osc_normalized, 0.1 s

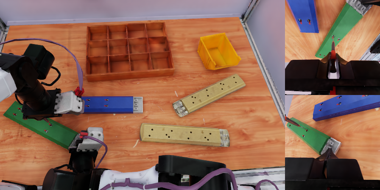R 172 192 27, 87 28 -39, 11 -90 -41, 0. L 241 295 109, -2 0 -100, -100 -7 2, 13. Camera 7 -1 697, 46 -2 -89, -1 -100 2

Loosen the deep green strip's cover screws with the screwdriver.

[0.000, 0.000, 0.000, 0.000, 0.000, 0.000, 1.00, -0.002, 0.000, -0.011, -0.003, -0.013, -0.009, 1.00]
